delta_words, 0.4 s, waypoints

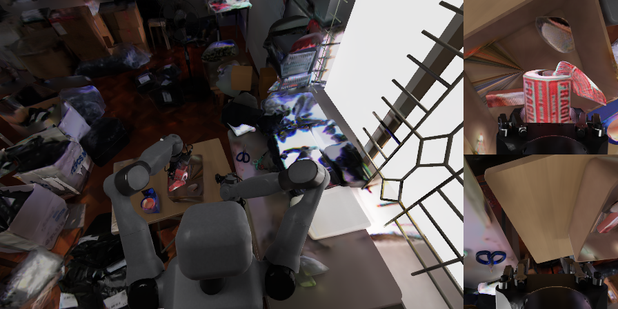R -72 1034 686, -17 65 74, -98 -14 -10, 51. L -354 1079 717, -18 98 6, -36 0 -93, 69. Camera 1223, -2 78 63, 100 2 0

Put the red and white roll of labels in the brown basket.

R right 0 tipaway 0 close 1 L right 7 down 55 near 1 tipright 1 close 41
